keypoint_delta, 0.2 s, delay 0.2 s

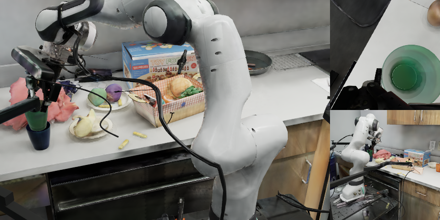R -415 662 1213, -37 86 -35, -71 -3 70, 78. Camera 1016, 0 49 87, 100 0 0

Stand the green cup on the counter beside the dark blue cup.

R558471488489497509517502485
